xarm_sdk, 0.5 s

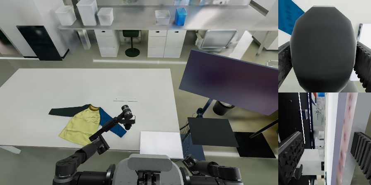R 255 -142 36, 100 -1 -2, -2 -1 -100, 52. L 496 168 185, 0 0 -100, 1 -100 0, 60. Camera -71 23 1336, 64 4 -77, 4 -100 -1
right.set_servo_cartesian([254.6, -142.4, 36.1, -90.9, -0.5, -90.4])
right.set_gripper_position(551)
left.set_servo_cartesian([495.8, 167.6, 185.3, -179.9, 0.2, 0.4])
left.set_gripper_position(632)

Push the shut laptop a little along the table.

right.set_servo_cartesian([276.4, -142.4, 38.4, -90.9, -0.6, -90.6])
right.set_gripper_position(554)
left.set_servo_cartesian([495.7, 165.1, 185.3, -180.0, 0.0, 0.0])
left.set_gripper_position(579)
